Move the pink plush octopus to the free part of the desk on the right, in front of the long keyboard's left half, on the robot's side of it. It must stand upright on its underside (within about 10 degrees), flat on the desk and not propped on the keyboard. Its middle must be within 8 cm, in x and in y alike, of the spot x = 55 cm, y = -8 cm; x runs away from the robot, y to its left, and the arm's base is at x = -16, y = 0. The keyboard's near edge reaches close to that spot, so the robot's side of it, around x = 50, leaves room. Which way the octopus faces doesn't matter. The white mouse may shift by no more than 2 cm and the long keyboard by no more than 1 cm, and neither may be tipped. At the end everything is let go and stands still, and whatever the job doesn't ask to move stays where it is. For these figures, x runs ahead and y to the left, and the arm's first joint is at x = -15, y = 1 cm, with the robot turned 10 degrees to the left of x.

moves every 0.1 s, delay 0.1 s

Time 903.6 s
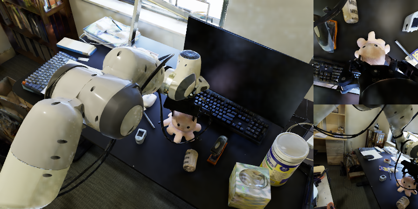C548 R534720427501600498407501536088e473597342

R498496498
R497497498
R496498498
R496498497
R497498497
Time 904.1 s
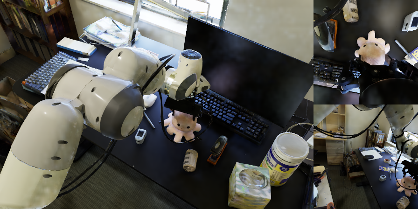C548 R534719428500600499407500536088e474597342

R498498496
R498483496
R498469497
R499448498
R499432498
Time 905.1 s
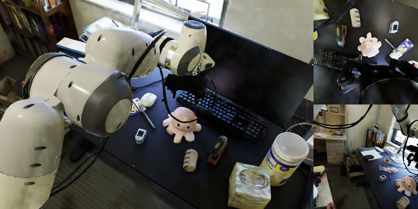C548 R534689427500600499407500536088e469585335

R501507499
R501508500
R501507500
R502506501
R502504502
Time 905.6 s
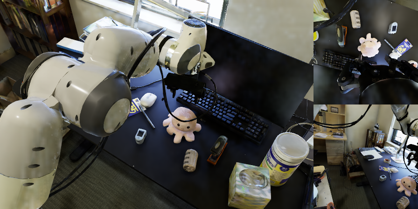C548 R533691426499600498407500536088e469584335

R502502502
R502500503
R502499503
R502499503
R502499503
R502500503
R502500503
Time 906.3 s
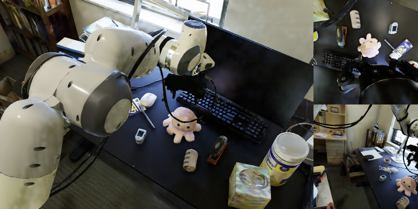C548 R534691427499600498407500536088e469585335

R501501502
R501501502
hold
hold
hold
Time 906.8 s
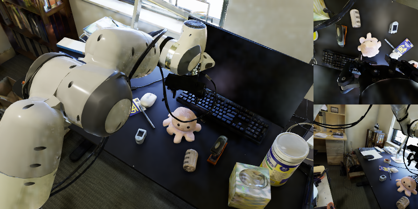C548 R534691427500600498407500536088e469585335

hold
hold
hold
hold
hold
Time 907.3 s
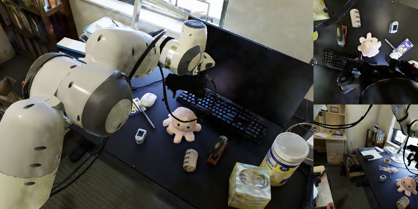C548 R534691427500600498407500536088e469585335

hold
hold
hold
hold
hold
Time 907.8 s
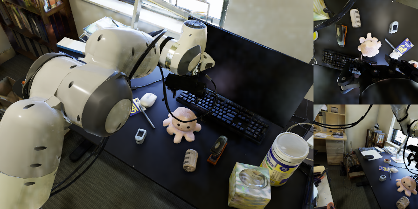C548 R534691427500600498407500536088e469585335

done
